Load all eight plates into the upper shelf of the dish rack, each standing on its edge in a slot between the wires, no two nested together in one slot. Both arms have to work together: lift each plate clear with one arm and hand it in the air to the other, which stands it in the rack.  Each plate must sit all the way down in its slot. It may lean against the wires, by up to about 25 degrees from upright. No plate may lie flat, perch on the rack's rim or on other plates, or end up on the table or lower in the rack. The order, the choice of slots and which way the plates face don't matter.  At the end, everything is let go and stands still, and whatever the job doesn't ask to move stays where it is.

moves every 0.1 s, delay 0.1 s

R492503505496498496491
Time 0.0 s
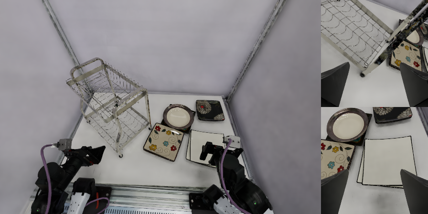C551 R566656319517538591597509478090 L429661321527519595590461482091

R485505510492495491491
R468511519486491481486
R456511526482489474491
R445512527483487467486
R442514526486487464491
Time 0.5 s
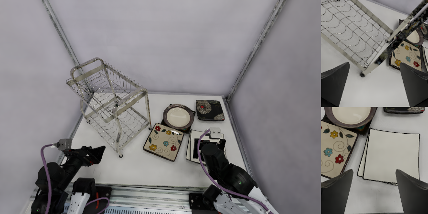C551 R551663326514555583598483494071 L429661321527519595590461482091

R442518518491487462486
R443518513494486463491
R443519506498486463485
R443519503501485464491
R445523497504484464485
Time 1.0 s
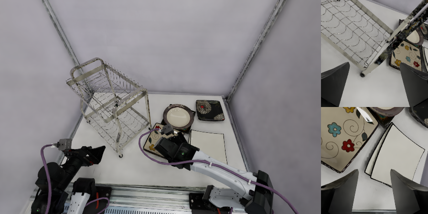C551 R521681330525561575574438526048 L429661321527519595590461482091

R446526492506483464491
R450528487508482465489
R451530483510481466494
R457531481511481468500
R461531481512482469500
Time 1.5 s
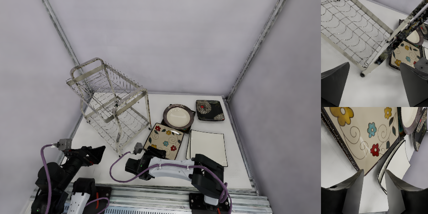C551 R502700324528551581536416541036 L429661321527519595590461482091

R475523494511489476500
R487515507510495481500
R499503517508500488500
R503495521508502492500
R504490519507502494500
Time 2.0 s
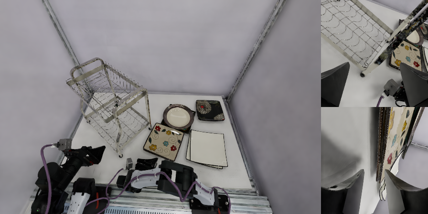C551 R497713323533543584514410540036 L429661321527519595590461482091

R502489515507501495500
R499489510506500496500
R498488507506499496500
R498487506506499496500
R499486506506498496500
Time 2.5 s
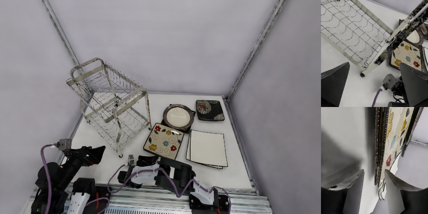C551 R498714325535542584514409540036 L429661321527519595590461482091

R500486506506499496500
R500486506506499496500
R500488505505499497500
R500491503503499498500
R501496501
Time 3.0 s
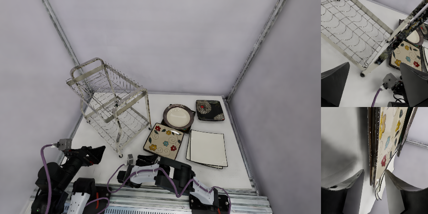C551 R497711326535537586511407536036 L429661321527519595590461482091

hold
hold
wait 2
R500500501
R501500503500501501500
R502500504
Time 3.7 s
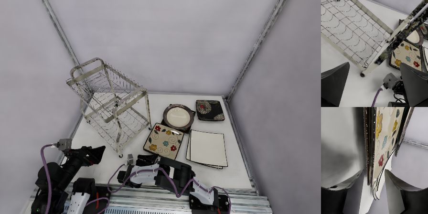C551 R498710326535536586509407535036 L429661321527519595590461482091

R502499505500502502500
R502499506500503502500
R502499506500503502500
R501499505500502502500
R500499504
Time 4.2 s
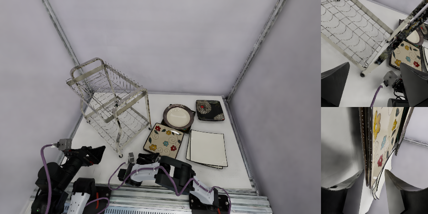C551 R499710328537536585510407535036 L429661321527519595590461482091

R500499502
R500500502
hold
hold
hold
hold
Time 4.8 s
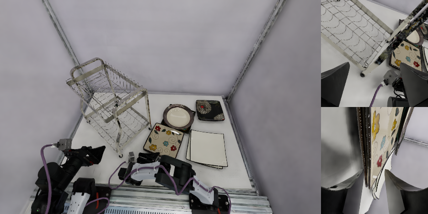C551 R499710329538536585510407535036 L429661321527519595590461482091

hold
hold
R500499501500501502500
R501499502
R502499503500502501500
R502499505500503501500
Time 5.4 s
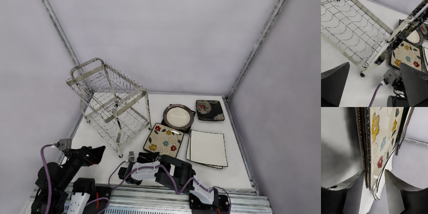C551 R499710329538537585512407535036 L429661321527519595590461482091

R502499506500503501500
R502499506500503501500
R501499506500503501500
R501500507500503501500
R502500508500504502500
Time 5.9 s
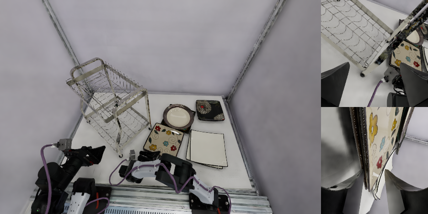C551 R500710330539537584513407535036 L429661321527519595590461482091

R503501510500504501500
R504502512500505501500
R505503513500506501500
R505503512500505501500
R505504510501504500500
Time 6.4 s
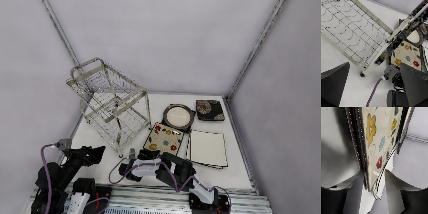C551 R501710333542538583516407534036 L429661321527519595590461482091

R502504504501502499464
R500503501501500498464
R500502501501500498476
hold
hold
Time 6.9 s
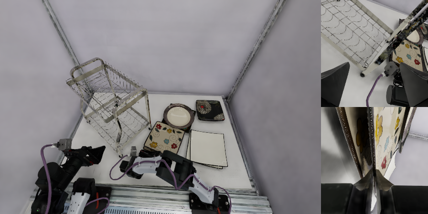C551 R501711334542538582517408534005 L429661321527519595590461482091

hold
hold
R500498501
R500498501
R500498501
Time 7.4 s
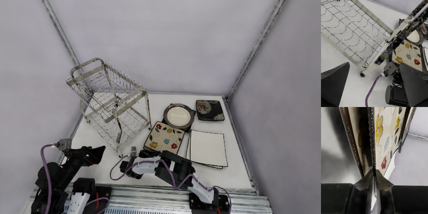C551 R501711334543538582516407534005 L429661321527519595590461482091

R500498501
R500498501
R500498501
R500498501
R500498501
R500498501
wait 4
R498497494
R496496488
R492495477
R490497468
R489502464
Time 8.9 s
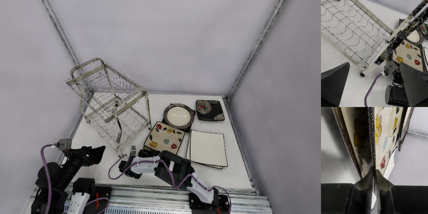C551 R499710331544536582518407532004 L429661321527519595590461482091

R490506464
R497507472
R501508480497501498496
R503507485496501498496
R502506488496501498496
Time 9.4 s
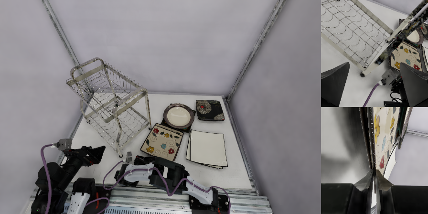C551 R496710326543534583517406530004 L429661321527519595590461482091

R502505488496500498532
R502506488496500499532
R502505488495500499528
R501507488495500500500
R501508488495500500500
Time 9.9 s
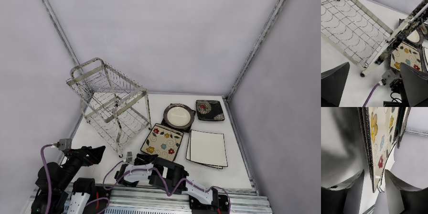C551 R496710325543533584515406530035 L429661321527519594590461482091

R501508490495501500500
R503507493496501500500
R506509501497502500500
R508510509
R509511515
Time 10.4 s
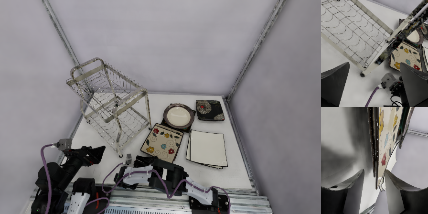C551 R497711323543536583515407533035 L429661321527519594590461482091

R508511519
R505508518
R502504514
R498500509501499503464
R497497507501499502464
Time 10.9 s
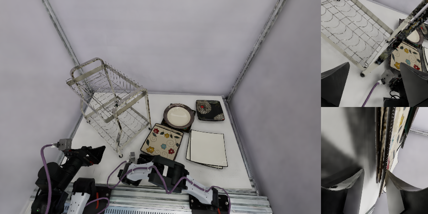C551 R500715327545535582513407533024 L429661321527519594590461482091

R497498505501499503476
R496507501498501506494
R496507501498501506494
R497506501498501505494
R497506501498501505494
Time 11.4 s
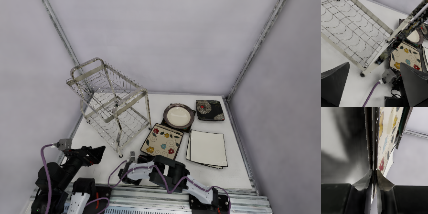C551 R500713328545534583511406532006 L429661321527519594590461482091

R496506500499501505494
R496506500499501504494
R497505500499501504494
R497505500499501504494
R497505500499501504494
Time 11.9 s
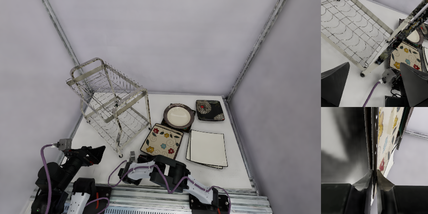C551 R500713328544534583511406533006 L429661321527519594590461482091

R497505500500501504494
R497505500500501504494
R499500498501500503494 L505488500502503498500
R501494496503500502494 L510475500503506496500
R504484492506498501494 L520450500506512492500
R508474488509497499494 L529425499511517488500
R514456483514493498494 L536406499514521485460
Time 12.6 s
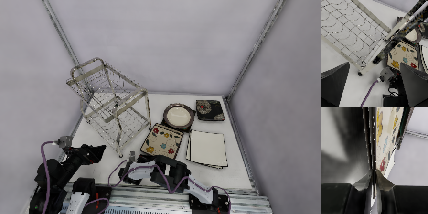C551 R501712328544534583514406531006 L432655322533520592588457478091

R519439480518489495494 L538400497516524484460
R527424491518486494494 L540400497513525482470
R531412506519485494494 L541402497510525480500
R533408522519486493494 L545412499503522476500
R530410530520486493494 L546421501496517472500
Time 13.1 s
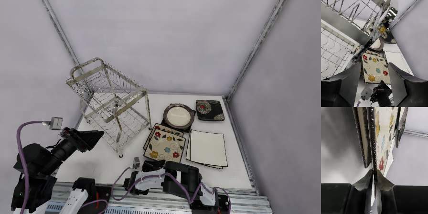C551 R511699320533536587519407532006 L450621322564503577564441450050

R529417533521488491494 L538443502489507472500
R531423533522491488494 L524458508485495474500
R532424533521494488494 L513473509484486478500
R534424533520496489494 L506480508484482481500
R537424532519497491494 L505484505485480484500
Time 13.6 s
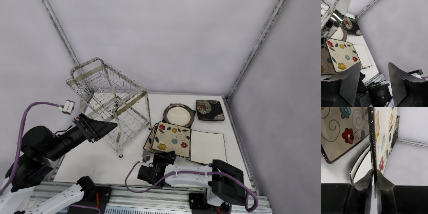C551 R522687327522537590515407534006 L466611320571503570545422457050

R538424531518498494494 L503488505485479487500
R537424529517497495494 L506488504487477489500
R535423528516495497494 L509487503488476490500
R534416528519492498494 L522481503490475491500
R534409527522490499494 L533475504492475491500
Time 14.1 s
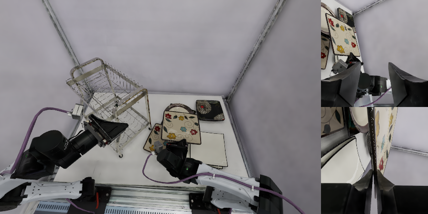C551 R537667337510530595509405529006 L480607315562510578542412478050

R530400525526486500494 L540476510495476491500
R524394522528483501494 L542481513496479492500
R512396518527479504494 L530485513497483492500
R501398515525476506494 L520480509498487490500
R489395509525473509494 L506476505499491489500
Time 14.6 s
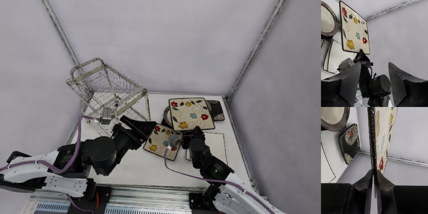C551 R548650344492521597500402521006 L500607317546513588545411490050

R483391503526470512494 L500479503500493491500
R477390494527467513494 L496485502500495493500
R474390488529466514494 L494487502500496494500
R469391482530464514494 L493488502500497495500
R465391477531462514494 L492487501500498495500
